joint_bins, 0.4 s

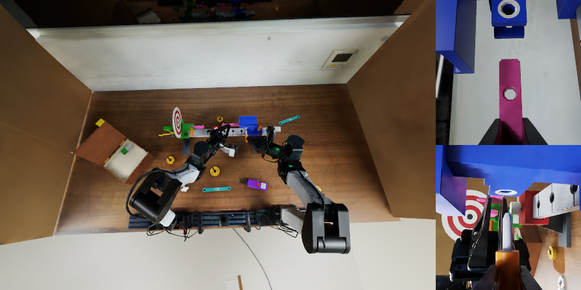R joints -2 76 27 32 -60 72, 322 -117 206, 52 84 -15, 0 -17 -99, 13. L joints -34 100 37 63 6 92, 383 -27 206, 77 -64 -1, 0 0 -100, 13. Camera 40 22 909, 35 0 -94, -3 -100 -1

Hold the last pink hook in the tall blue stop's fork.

128 128 128 128 128 128 0 128 128 128 127 127 128 0
